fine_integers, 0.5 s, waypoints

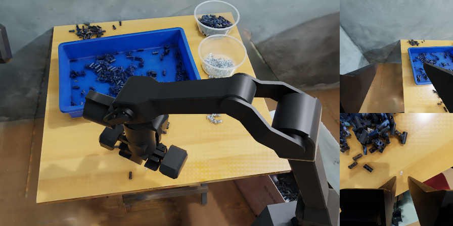R 196 20 36, -1 -1 -100, -57 -82 2, 20. L 351 309 296, 79 -1 -62, -1 -100 0, 85. Camera -118 15 696, 56 -9 -83, -15 -99 1
19589,2038,3569,29821,-9321,-135,2015,35137,30856,29583,28172,-122,13743,8511

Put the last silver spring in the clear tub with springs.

19804,1957,994,29784,-9481,-119,2001,35138,30868,29598,28176,-130,13754,8511
